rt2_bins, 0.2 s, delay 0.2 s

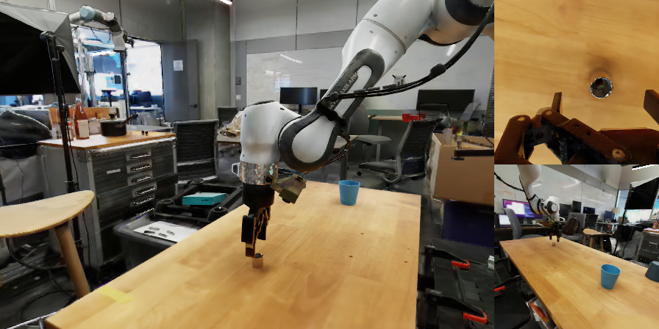R 583 212 47, 3 0 -100, -21 98 -1, 88. Camera 251 817 400, 50 -84 -21, -86 -51 0

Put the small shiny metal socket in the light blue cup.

0 128 128 128 128 129 128 0
